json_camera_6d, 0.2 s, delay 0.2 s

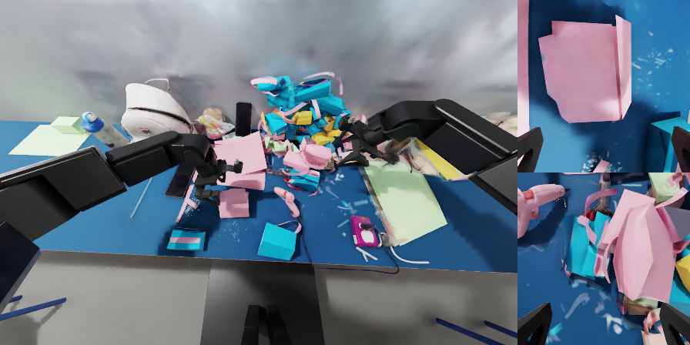R 260 -63 516, -45 36 81, 15 -87 47, 84. L -130 61 538, 20 72 66, -1 68 -74, 98. Base. Camera 602, 0 -50 -87
{"right": {"position": [0.260, -0.063, 0.516], "rotation": [-0.878, -0.334, -0.343, 0.148, -0.871, 0.468], "gripper": 0.084}, "left": {"position": [-0.130, 0.061, 0.538], "rotation": [0.979, -0.142, -0.146, -0.012, 0.677, -0.736], "gripper": 0.098}, "base": [0.000, 0.000, 0.000]}

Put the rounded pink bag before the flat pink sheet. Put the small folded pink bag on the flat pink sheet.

{"right": {"position": [0.274, -0.079, 0.532], "rotation": [-0.878, -0.326, -0.351, 0.149, -0.881, 0.448], "gripper": 0.085}, "left": {"position": [-0.121, 0.050, 0.544], "rotation": [0.977, -0.157, -0.143, -0.007, 0.651, -0.759], "gripper": 0.100}, "base": [0.000, 0.000, 0.000]}
